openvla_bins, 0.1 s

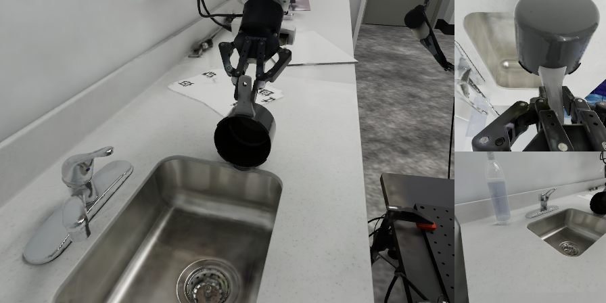R 33 -102 566, -21 97 -9, 96 18 -22, 26. Camera 406, 0 -82 -58

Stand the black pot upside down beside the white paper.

130 127 129 142 131 124 1
